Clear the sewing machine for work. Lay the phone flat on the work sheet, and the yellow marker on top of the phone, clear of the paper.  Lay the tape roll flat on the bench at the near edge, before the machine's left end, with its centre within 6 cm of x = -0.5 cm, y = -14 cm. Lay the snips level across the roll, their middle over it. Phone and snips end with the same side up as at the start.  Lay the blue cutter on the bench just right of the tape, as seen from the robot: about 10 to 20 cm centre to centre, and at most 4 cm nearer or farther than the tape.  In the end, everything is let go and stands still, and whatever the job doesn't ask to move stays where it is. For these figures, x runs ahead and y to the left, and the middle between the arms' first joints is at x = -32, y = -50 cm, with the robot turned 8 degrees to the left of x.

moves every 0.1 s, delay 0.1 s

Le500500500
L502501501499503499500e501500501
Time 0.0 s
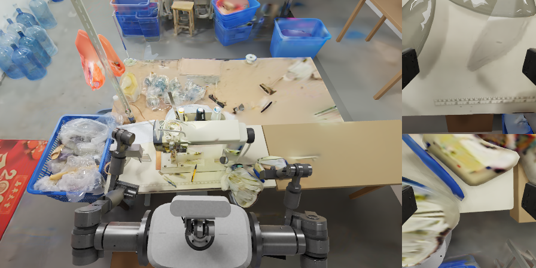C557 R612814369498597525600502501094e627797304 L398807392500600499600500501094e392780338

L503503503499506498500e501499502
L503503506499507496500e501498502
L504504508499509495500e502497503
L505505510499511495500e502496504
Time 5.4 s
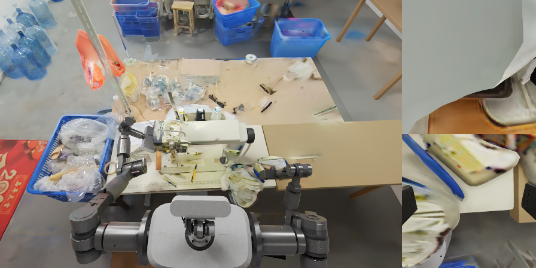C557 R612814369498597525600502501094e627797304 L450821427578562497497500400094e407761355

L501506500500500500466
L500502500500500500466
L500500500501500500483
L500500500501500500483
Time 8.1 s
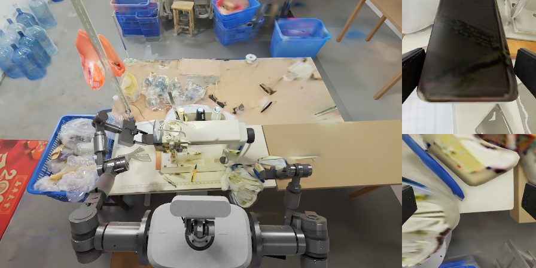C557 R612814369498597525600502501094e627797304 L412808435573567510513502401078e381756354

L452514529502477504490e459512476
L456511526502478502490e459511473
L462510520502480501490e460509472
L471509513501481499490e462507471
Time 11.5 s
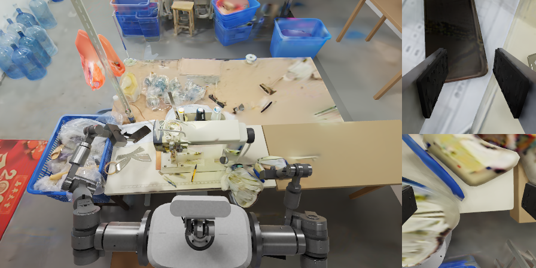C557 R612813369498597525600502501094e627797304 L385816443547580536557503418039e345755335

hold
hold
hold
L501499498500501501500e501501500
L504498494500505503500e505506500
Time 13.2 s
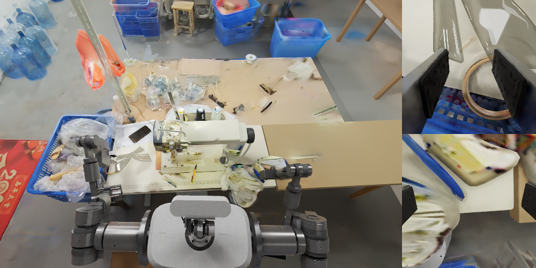C557 R612813369498597525600502501094e627797304 L363818393518598512526507404038e374783326

L492507454492495501500e518512491
L497504473495497500500e510506495
L499501490e504502498
L500500498
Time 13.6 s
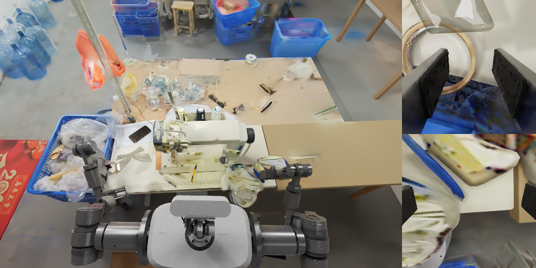C557 R612813369498597525600502501094e627797304 L361820380516598505531500405038e379787323

hold
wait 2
L500504500
L499509500
L499511499500501501500
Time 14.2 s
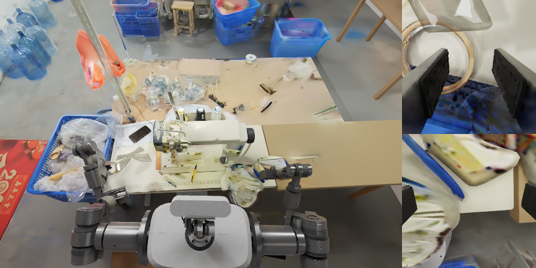C557 R612813369498597525600502501094e627797304 L361821380516598505531500405038e380787323

L499510499
L500510499
L500510500
L499510500
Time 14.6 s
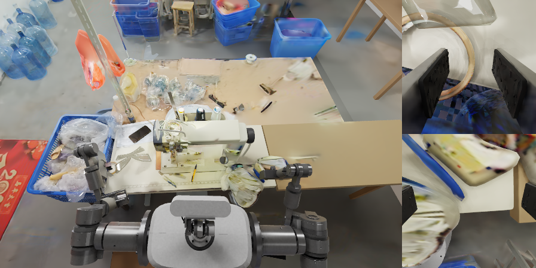C557 R612813369498597525600502501094e627797304 L360825380516599505530500405038e380789320

L499510500
L500506499500500500462
L500502499500500500462
L500500500500500500482
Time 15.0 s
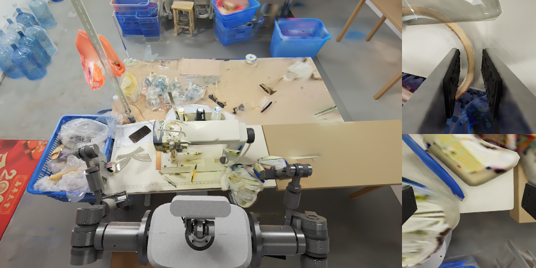C557 R612813369498597525600502501094e627797304 L360828380516599505530500405013e380790319

L500500500500500500494
L500500500500500500494
L500500500500500500494
L502500495500503500494
L503499490500507500494
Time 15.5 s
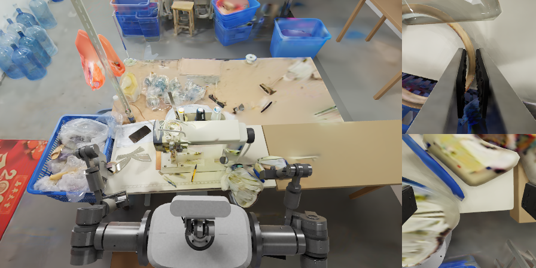C557 R612813369498597525600502501094e627797304 L360828379516599505529500404007e380790318

L503499488500509500494
L503500488500509500494
L502500489500509500494
L502500489500510500494
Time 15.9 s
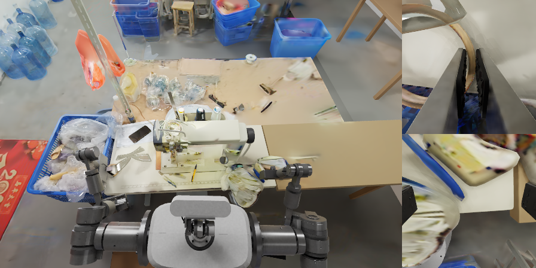C557 R612813369498597525600502501094e627797304 L362828375516599503517500401007e379791315

L502500488500511500494
L502501488500511500494e499502495
L501501489499512500494e498502495
L501500489499512500494
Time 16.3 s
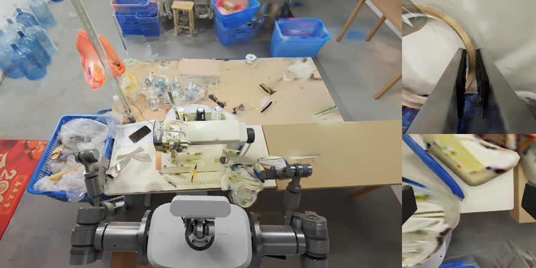C557 R612813369498597525600502501094e627797304 L362828370517599501500501400007e377792312

L502500489500513500494
L500500489500513500494
L500500489500513500494
L500500490500514500494
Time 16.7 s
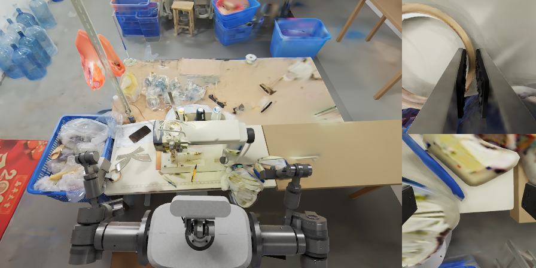C557 R612813369498597525600502501094e627797304 L363828365516599497478500402007e374792309

L501500490500515500494
L501500491500515500494
L501500491499516500494
L501500491499516500494
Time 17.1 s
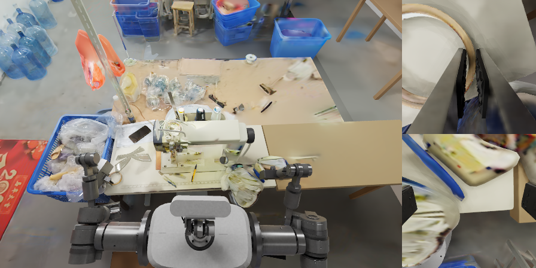C557 R612813369498597525600502501094e627797304 L363828361515599493456500410007e370792306

L502500493500517500494
L503500495500517500494
L507495497500516500494
L510490498500516500494
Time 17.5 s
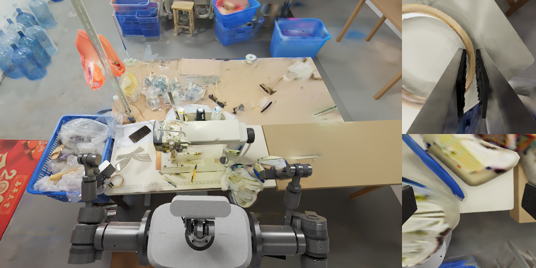C557 R612813369498597525600502501094e627797304 L365828359513599489437500422007e366791305

L516485503500517500494
L522481508500518501494
L514488506500511501494
L503497502500503500494
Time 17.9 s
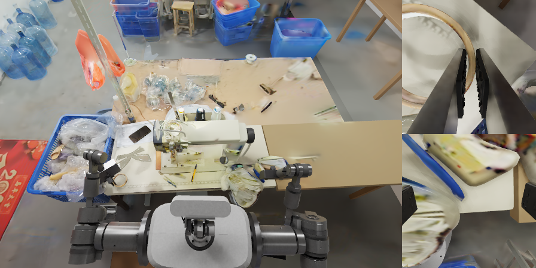C557 R612813369498597525600502501094e627797304 L371822360509599487421499439007e365789309

hold
hold
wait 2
L505500502500501500494e501500502
L519501508500505499494e504499507
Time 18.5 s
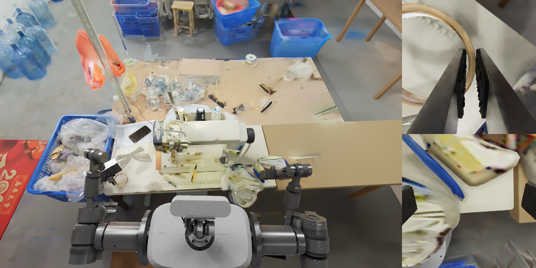C557 R612813369498597525600502501094e627797304 L372821360509599486419499441007e366788311

L537502514500510499494e508498515
L553501517500513499494e512497521
L562501516500515499494e515496525
L565500513500517500494e517495526
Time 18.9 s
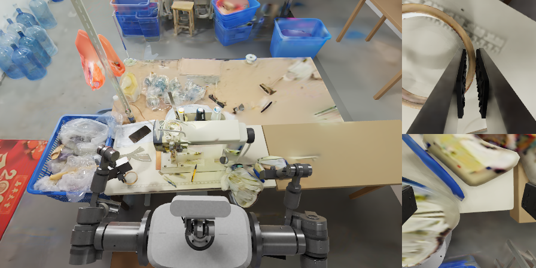C557 R612813369498597525600502501094e627797304 L392822366508598484410500456007e370787318

L563500507500516500494e518494525
L556499502501514500494e516494521
L543499499501512500494e513495517
L525500499500507500494e508496511
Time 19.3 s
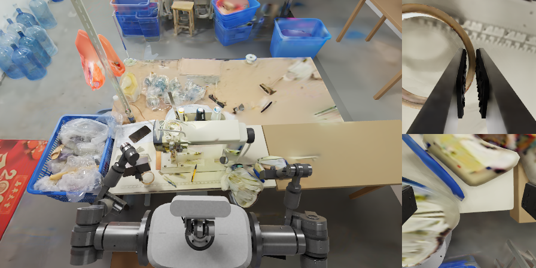C557 R612813369498597525600502501094e627797304 L414823367504599483404500474007e376786326

L510500500e503498505
L502500500
hold
hold
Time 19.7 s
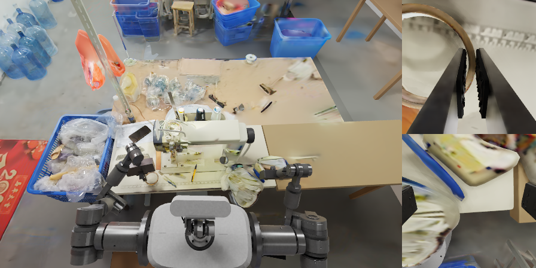C557 R612813369498597525600502501094e627797304 L418822367504599483403500478007e377785328

hold
L500504500
L500508500
L500509500
L500509500
L500509500
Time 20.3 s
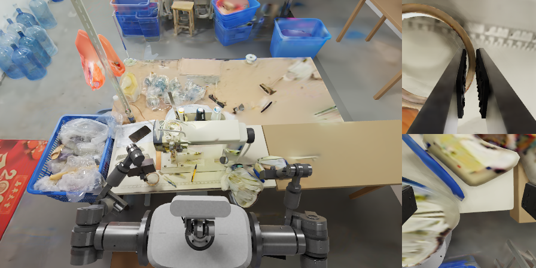C557 R612813369498597525600502501094e627797304 L419825367504599483403500478007e377786327

L499510500
L499506500500501501524
L500501500500501501524
L500500500500500500511
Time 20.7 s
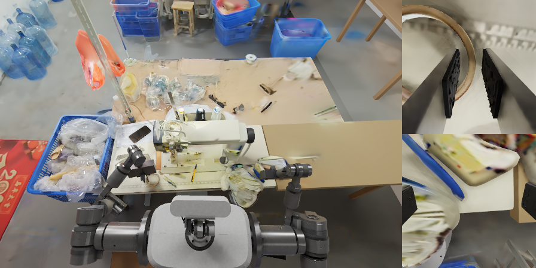C557 R612813369498597525600502501094e627797304 L419828367504599483402500478024e377786326

hold
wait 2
L500491500
L500483500
L507484500496495497512
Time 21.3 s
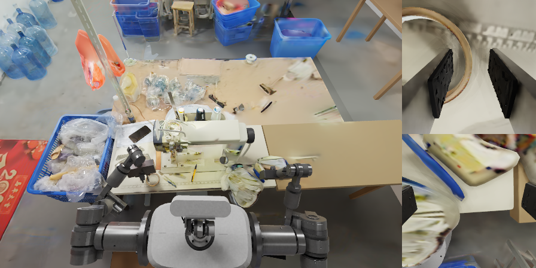C557 R612813369498597525600502501094e627797304 L418826367503598483402499478030e377786327

L513489500491489493512
L518489500489487491500
L520488499489488491500
L519488500489488492500
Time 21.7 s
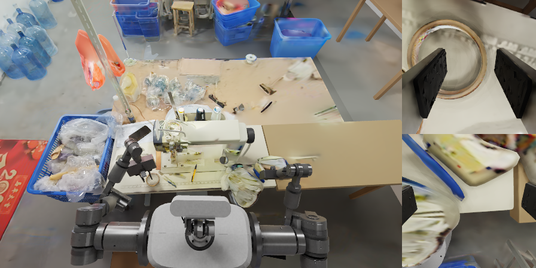C557 R612813369498597525600502501094e627797304 L424821367516595472407504463042e382785330

L517489500489488492500e504496507
L510494500494493495500e497496503
L502499500
hold
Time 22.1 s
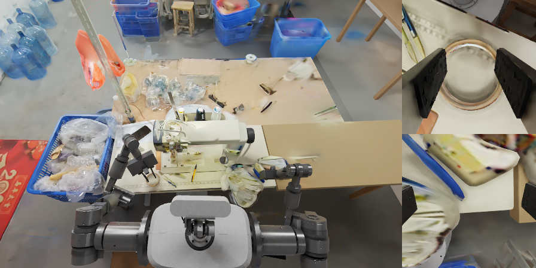C557 R612813369498597525600502501094e627797304 L429817367528589464413507451042e386784332

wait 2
L516502503497492497500e515505498
L552507507489475492500e548514492
L580510504480465489500e573518487
L569508499481472490500e563512487
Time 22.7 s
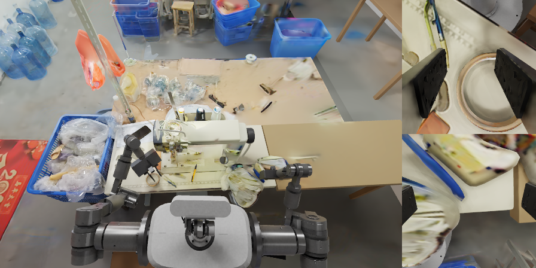C557 R612813369498597525600502501094e627797304 L447820369547580463434504425042e397787330

L532503498491489495500e529504493
L506500499498498499500
hold
hold
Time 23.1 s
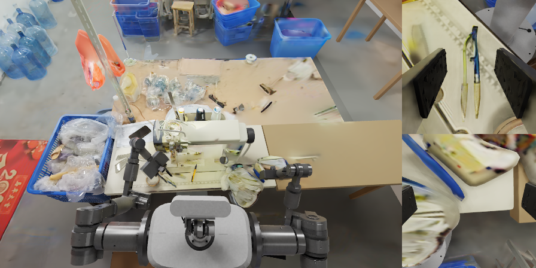C557 R612813369498597525600502501094e627797304 L456821368554575461442500419042e409790327

hold
L501504499
L502508499
L503509499
L503509498500501500500
L503508498e492502498
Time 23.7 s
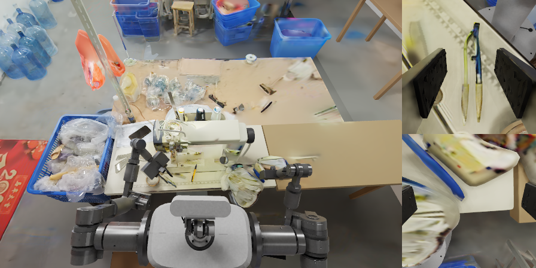C557 R612813369498597525600502501094e627797304 L457823368554575461442500419042e409790326

L502508498e491502497
L502509498
L503509498
L502505498500500499460
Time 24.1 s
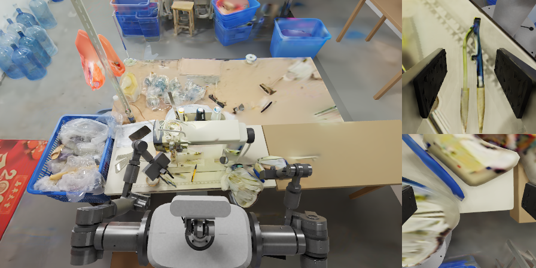C557 R612813369498597525600502501094e627797304 L458827367554575461441500419042e407791325

L500502499500500500460
L500500500500500500477
L500500500500500500483
L500500500500500500483
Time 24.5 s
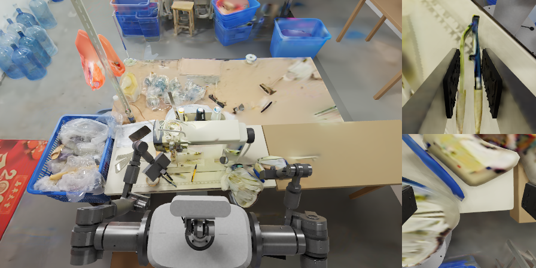C557 R612813369498597525600502501094e627797304 L458828366554574461441500419018e407791325

L500500500500500500483
L500492500
L500484500
L491483501500492500490
L483485503500484500490e489508486
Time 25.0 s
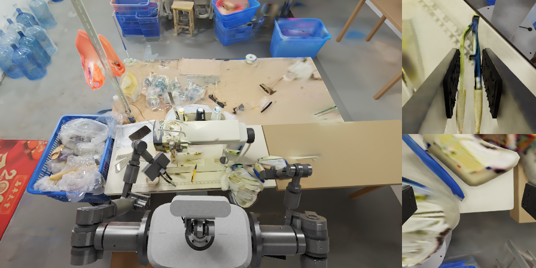C557 R612813369498597525600502501094e627797304 L457824367555575462443500418018e407791324

L479488502500482500490e488509482
L479488502500482500490
L488493501500490500490
L497498500
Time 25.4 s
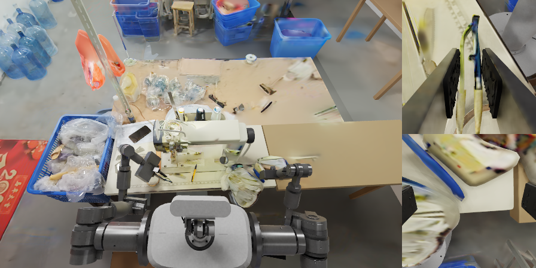C557 R612813369498597525600502501094e627797304 L449818368562575477465500406018e404794319

hold
hold
L481503502499493499490e482503491
L444504506500481499490e450506474
L435502505500479501490e443505470
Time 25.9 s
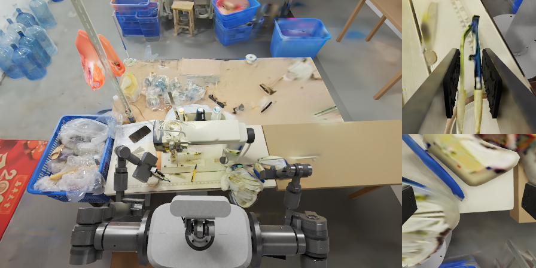C557 R612813369498597525600502501094e627797304 L443818369565574482474500403018e400795316

L465500501500490501490e470501484
L493500500
hold
hold
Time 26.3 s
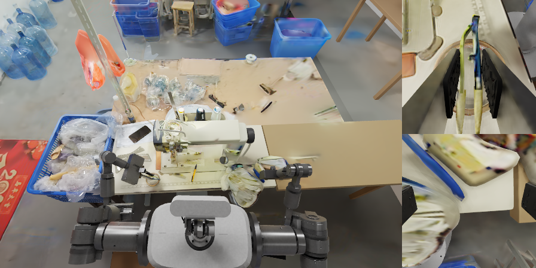C557 R612813369498597525600502501094e627797304 L429819370566575491487500401018e387796310

hold
L500503500
L500507500
L500509500
L500509500
L500509500
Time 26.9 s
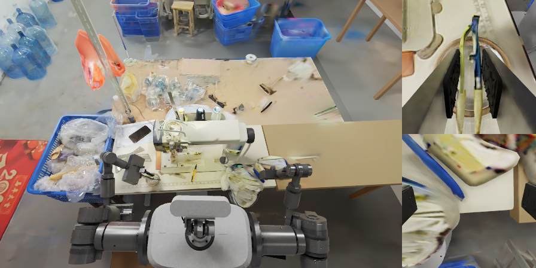C557 R612813369498597525600502501094e627797304 L430821370566574492487500401018e387796309

L500508500
L499505500500499501523
L499502500500499501523
L500500500500500500514
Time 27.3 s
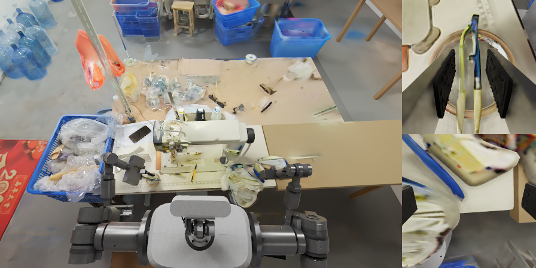C557 R612813369498597525600502501094e627797304 L429824370566575492488500401033e387797308

hold
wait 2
L500492499
L500484499
L510482497497498498494
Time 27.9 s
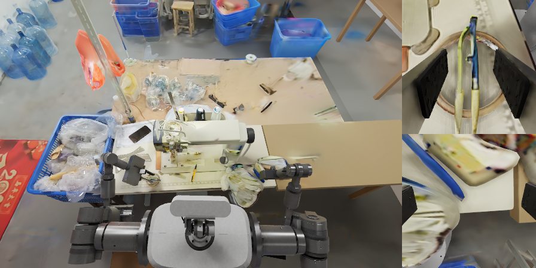C557 R612813369498597525600502501094e627797304 L429822370566575492488500401040e388797308

L520484494494495496494e524502504
L528482490493494495500e531504502
L531479489493494495500
L528481490494495495500
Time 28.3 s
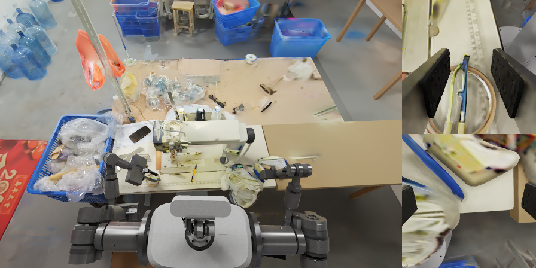C557 R612813369498597525600502501094e627797304 L438815367570571490495491401035e396797310

L525483491494495495500
L514491495496497497500
L504498499
hold
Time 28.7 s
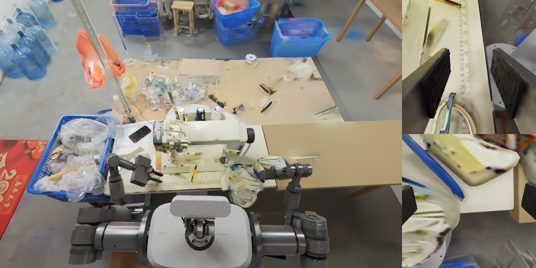C557 R612813369498597525600502501094e627797304 L447809364575566490500485401035e404798310

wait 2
L503501499499500501500e501500501
L510506498496499503500e505500501
L519511495492498506500e510501500
L528515492490496510500e516501500
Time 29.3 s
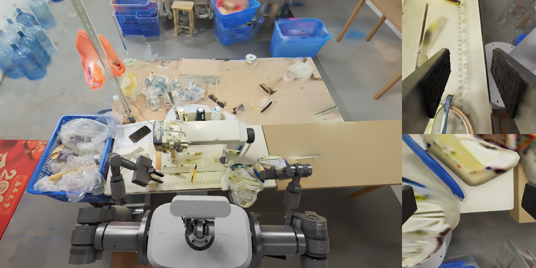C557 R612813369498597525600502501094e627797304 L449811363572568488502480402035e405798310

L535517491489495512500e521501499
L540516489490494513500e524501499
L543513489492492515500e526500499
L546509489494491515500e529499498
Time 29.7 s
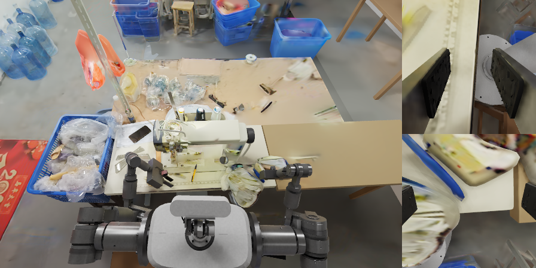C557 R612813369498597525600502501094e627797304 L464818359560578482516467407035e414798310

L547504490497490513500e530498498
L546499491499489511500e529498497
L543495492501489509500e528497497
L539491494503490506500e525497497
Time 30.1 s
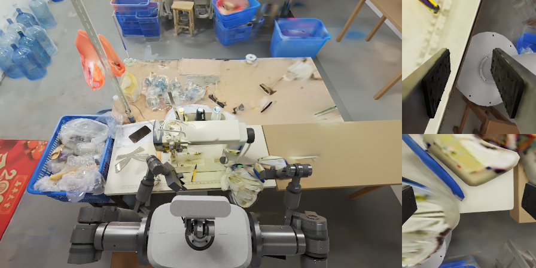C557 R612813369498597525600502501094e627797304 L483819355546588488537468413035e425798309

L533489495503491504500e521497497
L525490496503493502500e516497498
L515494498502496501500e509499498
L506498499e503499499
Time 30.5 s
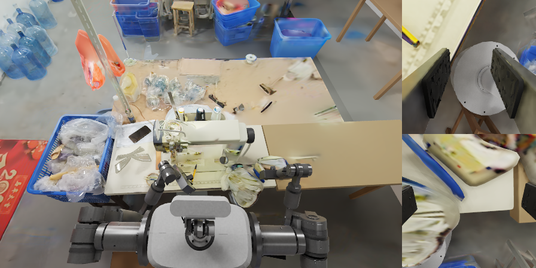C557 R612813369498597525600502501094e627797304 L495815353543590497549474417035e433797308

hold
hold
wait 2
L500501503500498501500e499500501
L500504509500493503500e499499503
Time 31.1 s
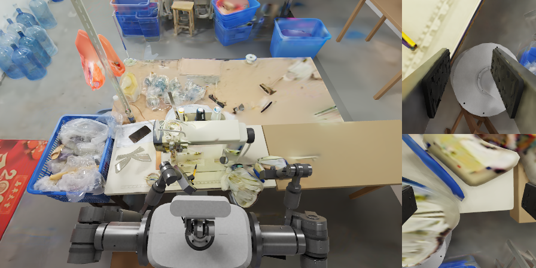C557 R612813369498597525600502501094e627797304 L496815352542591497551474418035e434796308

L501508517501487505500e498498505
L501510524502482507500e498497508
L499511530504479508500e499496511
L498510535506477508500e499495512
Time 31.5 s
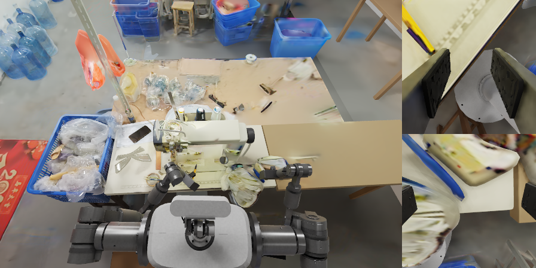C557 R612813369498597525600502501094e627797304 L497818362533594510573482434035e434795311

L498508537508476508500e499495513
L498504537510476506500e499495513
L498501535511479504500e499495511
L499499530511483503500e499496510
